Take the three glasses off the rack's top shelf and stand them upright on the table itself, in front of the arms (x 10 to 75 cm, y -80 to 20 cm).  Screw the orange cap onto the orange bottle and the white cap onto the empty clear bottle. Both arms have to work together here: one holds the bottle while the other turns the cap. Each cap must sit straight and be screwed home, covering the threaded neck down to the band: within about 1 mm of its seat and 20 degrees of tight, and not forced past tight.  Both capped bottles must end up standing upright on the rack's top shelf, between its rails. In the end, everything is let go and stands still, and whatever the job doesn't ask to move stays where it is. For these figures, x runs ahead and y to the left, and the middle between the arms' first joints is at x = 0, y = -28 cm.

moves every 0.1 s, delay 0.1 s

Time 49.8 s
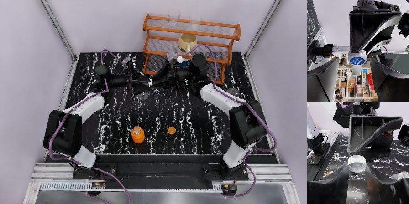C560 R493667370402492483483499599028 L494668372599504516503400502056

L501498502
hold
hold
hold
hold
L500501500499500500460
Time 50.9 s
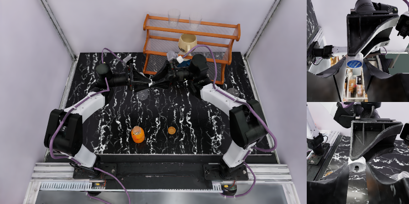C560 R493667370402492483483500599028 L494667373599503516503400501029

R500499500500500501528
R500499500500500501528
R500499500500500501524
hold
R500502500
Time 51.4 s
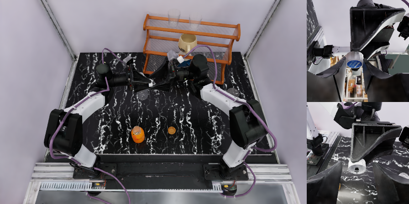C560 R493666370402491483483498599055 L494668373599504516504400502029

R500503501
R500503501
R504503501 L500498499
R508503501 L500498499
R516508503
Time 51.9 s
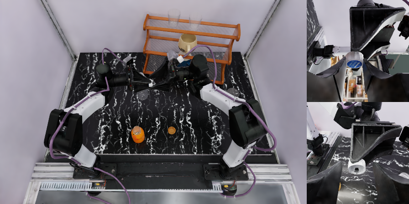C560 R493667370402490483483499599055 L494668373599504516504400502029

R524513504500502499500 L500498499
R528524509500503499535
R527533512500505500535 L500498499
R517542519502506500524 L500498499
R508552526502508500500
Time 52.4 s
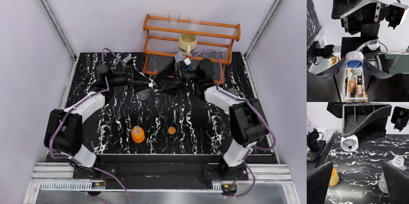C560 R503677375401491491491502600090 L494668373599504516504400502029

R495560535502509499500
R488563543504512498500
R484563546506513497500
R483559547508513497500
R483545541511511497500
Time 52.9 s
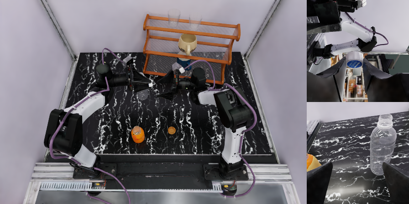C560 R500707388400497505505511599090 L494668373599504516504400502029

R484535534512509497500
R488520524512506498500
R491509519512504499500
R493498513511502500500
R494491509510500501500
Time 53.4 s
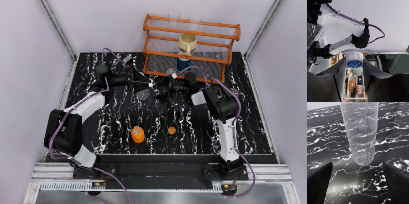C560 R497722396401501515515508599090 L494668373599504516504400501029

R494487506509499501500
R494486505509498501500
R494488504508498501500
R494488503508498501500
R495490502506498501500
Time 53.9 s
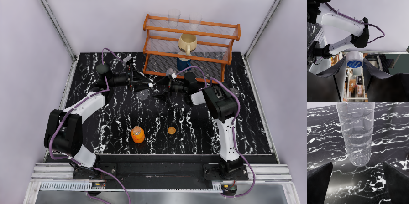C560 R497720398401500515515503599090 L494668373599504516504400501029

R497494500504498501500
R499496499
R500498499
hold
hold
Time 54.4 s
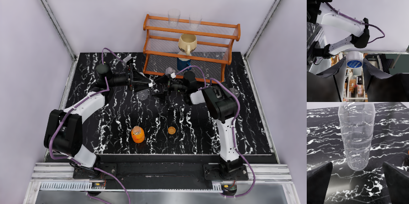C560 R496719398401499514514500599090 L494667373599504516504400501029

hold
hold
hold
R496502501
R492504502
R480509504
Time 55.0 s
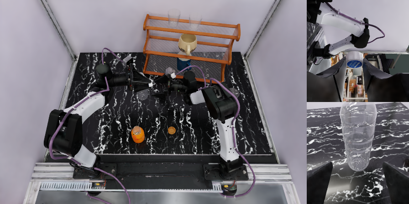C560 R495719398401499513513499599090 L494667373599504516504400501029

R469514505
R462518506
R460519506498503499500
R471516507498504499500
R480511508498504499500
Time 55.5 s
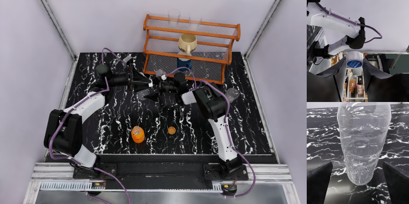C560 R483724398400498509509498600090 L494667373599504516504400501029

R492508508497504499500
R498506507497504499500
R501506505497504498500
R501506504497504498500
R501506504497503498500
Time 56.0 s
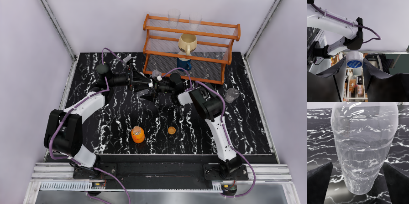C560 R479725400401498510510497599090 L494667373599504516504400501029

R501506503497503498500
R501505502497502499500
R501503502
hold
hold
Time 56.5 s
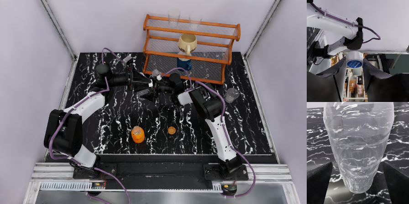C560 R479726400401499513513499599090 L494667373599504516504400501029

hold
hold
hold
R500501499500500500460
R500500500500500500460
R500500499500500500460
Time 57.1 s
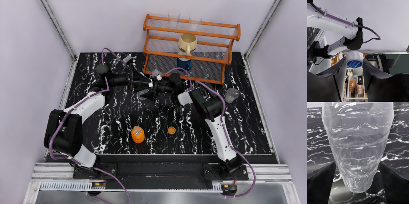C560 R479726400401499513513499599054 L494667373599504516504400501029

R500500499500500500476
R500500499500500500477
R500500499500500500477
R499496499 L499499505497498500490
R498493499501500500490 L499497510494496500490
R487485494509502497490 L498494522486490502490
